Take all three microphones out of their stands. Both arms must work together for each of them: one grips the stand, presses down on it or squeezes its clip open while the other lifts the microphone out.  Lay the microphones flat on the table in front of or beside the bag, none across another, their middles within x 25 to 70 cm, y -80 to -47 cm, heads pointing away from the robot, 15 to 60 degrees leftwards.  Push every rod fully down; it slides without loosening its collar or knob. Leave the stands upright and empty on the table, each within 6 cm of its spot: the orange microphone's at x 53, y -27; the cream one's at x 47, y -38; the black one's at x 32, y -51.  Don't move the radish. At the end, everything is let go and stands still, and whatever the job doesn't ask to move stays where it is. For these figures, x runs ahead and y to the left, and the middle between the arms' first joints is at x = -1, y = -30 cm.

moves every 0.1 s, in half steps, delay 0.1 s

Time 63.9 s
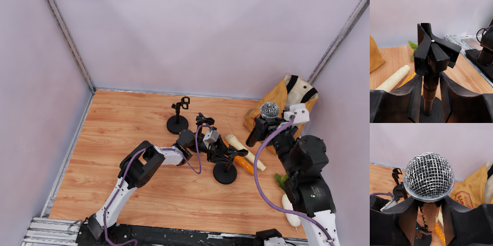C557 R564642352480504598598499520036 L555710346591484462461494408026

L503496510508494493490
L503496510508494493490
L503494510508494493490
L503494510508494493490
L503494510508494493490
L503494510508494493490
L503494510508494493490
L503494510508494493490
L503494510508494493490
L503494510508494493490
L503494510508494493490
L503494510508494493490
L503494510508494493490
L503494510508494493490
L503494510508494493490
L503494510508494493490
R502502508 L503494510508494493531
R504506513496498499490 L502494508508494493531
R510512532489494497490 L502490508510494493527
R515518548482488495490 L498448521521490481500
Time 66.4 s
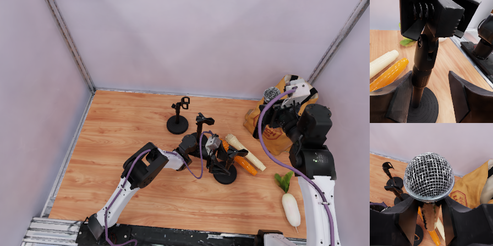C557 R572646370474523594596498527036 L553722343593491463462480410056

R511550562461470489490 L423398555532464475500
R509560550460472487490 L422388552533458479500
R508570539459474488490 L425380548536452482500
R504588520459478483490 L431372542536446489500
R502600508461484483490 L435374539536440495500
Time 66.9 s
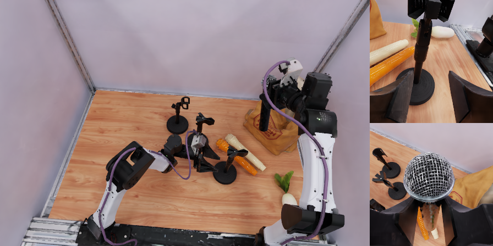C557 R576653385465543583592497540036 L538716345598495480480481404056

R500610494460488479490 L435382541534438500500
R500608492464490478490 L436396543529436506500
R503606497467492475490 L444414542525442507500
R499608498469492474490 L448428541523446507500
R499614498468494472490 L463442537522460504500
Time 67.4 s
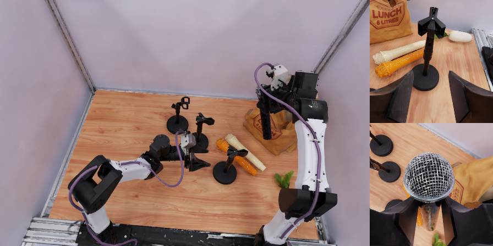C557 R578670387468561572589494545036 L528704346599504509510488401056

R502622499464494473490 L474450531521470500500
R503630497462496472490 L486450528522480495500
R506634498460496473490 L489448524522486491500
R506632494462496472490 L492438521524490488500
R506628492462496472490 L494430521525492486500
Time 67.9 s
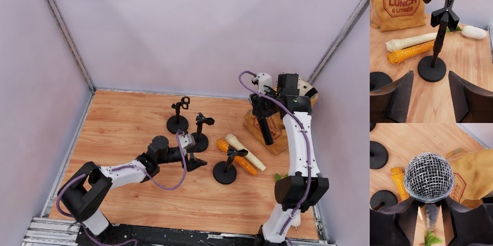C557 R579688390477576561586487549036 L525707347598511519520488403056

R505626490462496472490 L494428521525492486500
R505624490461496470490 L495432518524494484500
R507626487459496471490 L497444516519496488500
R506622486461496470490 L500462513514496490500
R508614485463496470490 L502480508506498494500
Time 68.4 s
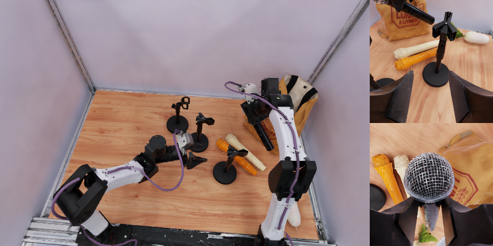C557 R580709393488588545583483554036 L525700349598505521522496402056

R508604487466496471490 L502486506
R508596487466496471490 L501492504
R509586489468496472490 L501496504
R507566483472496477490
R506554479475498481490
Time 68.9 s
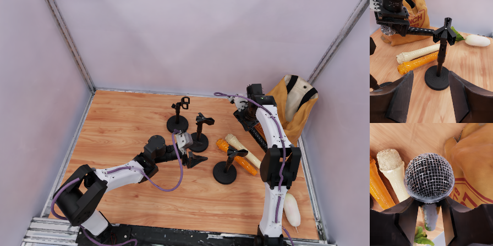C557 R581727395500595531579480559036 L525698349598502522522498402056

R505544475478498482490
R506538477480498483490 L500504500
R503538476479498486490 L500506500
R502534474479498488490 L500506500
R502524472482498489490 L500506500
